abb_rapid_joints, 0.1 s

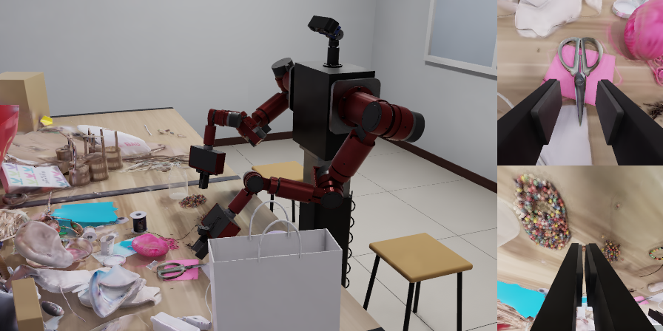R joints 154 -108 36 53 37 -95 25, 477 -126 96, 18 9 -98, -51 86 -1, 3. L joints -107 -113 105 -82 31 63 -19, 608 307 59, 68 1 -73, 1 -100 0, 34. Camera 938 1681 857, -32 -88 -34, -94 34 0
T_ROB_R: MoveAbsJ [154.4,-108.5,35.6,52.9,36.9,-94.9,25.4], vmax, fine, tool0;
T_ROB_R: g_MoveTo 3.2;
T_ROB_L: MoveAbsJ [-107.1,-112.8,104.7,-81.6,30.6,63.1,-19.1], vmax, fine, tool0;
T_ROB_L: g_MoveTo 34.0;

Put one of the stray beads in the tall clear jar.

T_ROB_R: MoveAbsJ [159.0,-104.7,42.8,52.8,36.1,-100.3,18.6], vmax, fine, tool0;
T_ROB_R: g_MoveTo 0.0;
T_ROB_L: MoveAbsJ [-104.0,-114.6,106.8,-91.3,31.6,69.8,-15.8], vmax, fine, tool0;
T_ROB_L: g_MoveTo 34.3;
